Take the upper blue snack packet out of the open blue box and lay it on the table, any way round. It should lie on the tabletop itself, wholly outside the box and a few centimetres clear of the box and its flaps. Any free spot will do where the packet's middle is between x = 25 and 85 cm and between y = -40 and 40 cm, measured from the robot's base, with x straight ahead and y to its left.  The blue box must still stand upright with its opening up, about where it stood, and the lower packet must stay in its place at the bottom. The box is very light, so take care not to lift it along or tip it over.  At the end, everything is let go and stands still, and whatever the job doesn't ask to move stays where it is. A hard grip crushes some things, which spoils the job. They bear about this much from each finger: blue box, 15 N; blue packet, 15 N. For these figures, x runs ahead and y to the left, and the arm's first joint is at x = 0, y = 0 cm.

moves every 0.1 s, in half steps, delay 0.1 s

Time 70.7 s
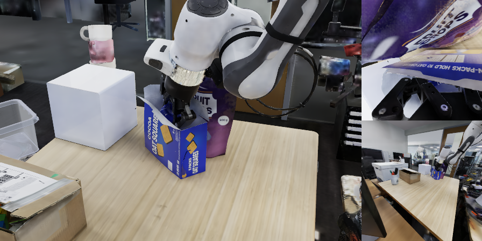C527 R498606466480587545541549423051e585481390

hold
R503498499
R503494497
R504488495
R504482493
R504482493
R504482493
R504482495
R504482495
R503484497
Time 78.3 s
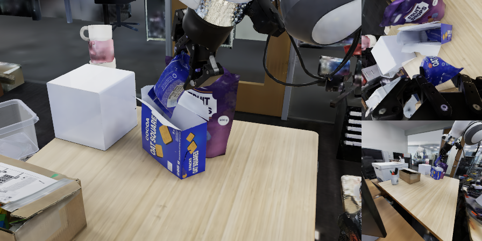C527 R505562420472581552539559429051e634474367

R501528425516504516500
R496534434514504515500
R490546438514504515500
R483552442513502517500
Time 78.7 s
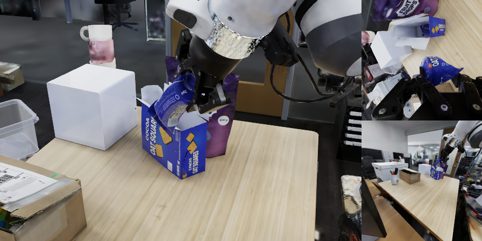C527 R506567408469576556536565433051e636475364

R478558445513502517500
R472568443512502516500
R468572443512500516500
R466574443510500516500
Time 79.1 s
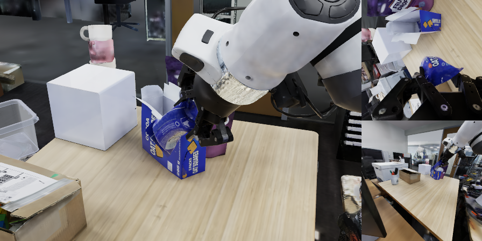C527 R505575398465570562532572438051e633474361

R465578445508500515500
R466582447508502515500
R468572456508502513500
R467574464506502513500
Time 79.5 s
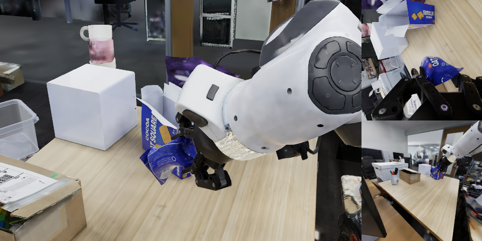C527 R504585390461564566529577443051e623473360

R467572473505502512500
R467568479503502511500
R469552484499502508500
R471546486498500508500
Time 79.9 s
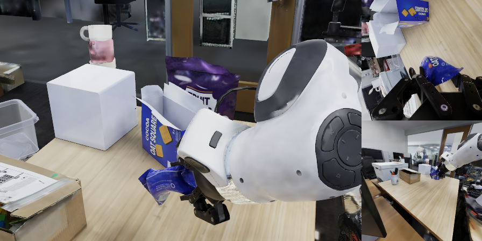C527 R504595386459560569527580447051e613473362

R472540489499500508500
R473536491499500508500
R476534490499500508500
R476532490498500508500
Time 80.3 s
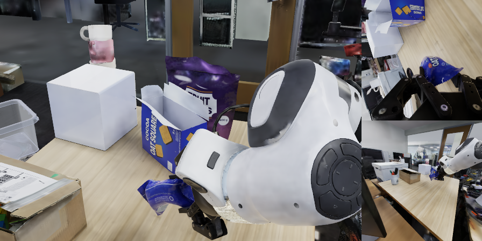C527 R503600385459559570526581448051e606474364

R476530490497500510500
R476528490497500510500
R478528489498500508500
R478524489498500508500
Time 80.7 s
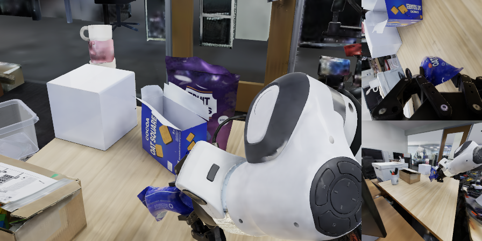C527 R503603385459558570526582448051e601474365

R478518489498500508500
R476512490496500507500
R478508491495500509500
R478506491495498509500
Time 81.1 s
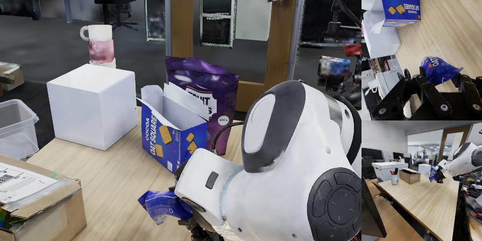C527 R503605384459558571526582448051e599475366

R479506493498498508500
R483508495496500505500
R489508496
R494504498
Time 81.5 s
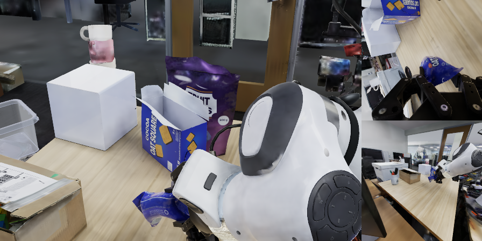C527 R501605384457557570524582447051e597475366

R498502499
hold
hold
R502496501
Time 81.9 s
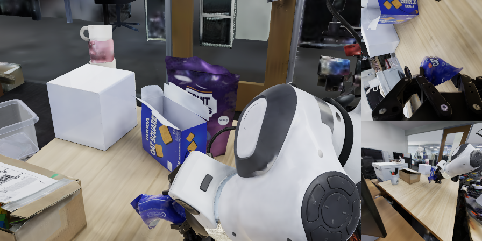C527 R500606383457558569523581447051e596475367

R502496501
R501496503
R501496503
R502496501
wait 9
R504502501
R504508501
R502516501
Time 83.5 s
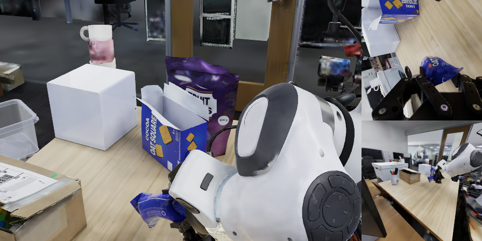C527 R500606384457557570523582447051e596475367

R500522500
R498528499
R497528497
R496528494
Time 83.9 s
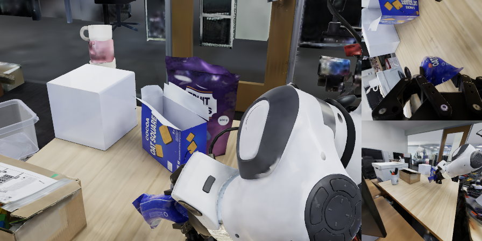C527 R501607384457557570524582448051e596475367

R496526494499500502508
R494524492499500502508
R495528488499500504514
R497532484497500503507
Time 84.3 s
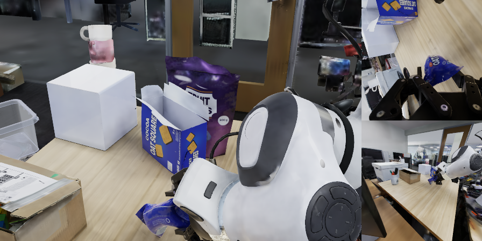C527 R501609384457557570524582448060e594476367

R500538479497500501506
R503542478
R503542476
R502540475
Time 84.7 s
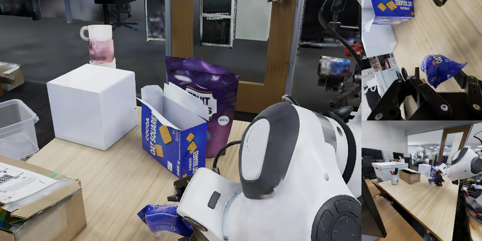C527 R503612383457557570524582448066e591477368

R498538479
R495530484
R495528484
R495526482
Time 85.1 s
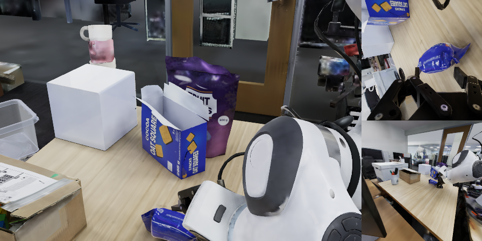C527 R504615381457557570524582448066e588478368

R497526478
R497526478
R495524482
R492522485
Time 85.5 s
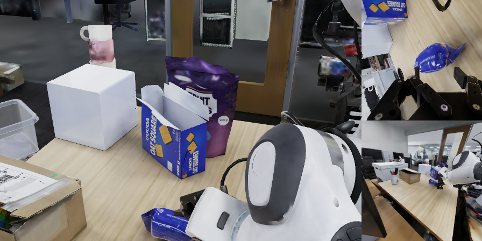C527 R505616379457557570524582448066e587478368

R491518489
R491516489
R490516491
R490516491
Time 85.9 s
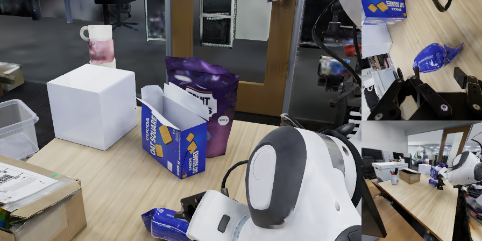C527 R505617379457557570524582448066e586478368

R492516491
R494512494
R497508497
hold
